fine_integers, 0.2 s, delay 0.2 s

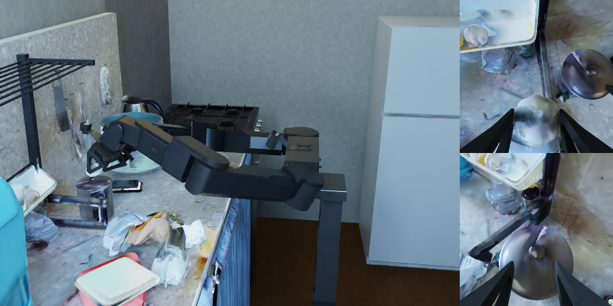R 766 158 173, 63 56 -54, 67 -74 0, 46. L 729 308 231, 60 -8 -79, -13 -99 0, 50. Base. Camera 100 1727 822, 14 -93 -34, -99 -15 0
76590,15780,17299,-23225,-8900,-12771,4584,72948,30804,23096,29331,-1981,9947,4959,0,0,0

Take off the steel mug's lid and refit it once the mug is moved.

76755,15714,17429,-23230,-8874,-12818,4547,72941,30784,23090,29330,-1988,9944,692,0,0,-6
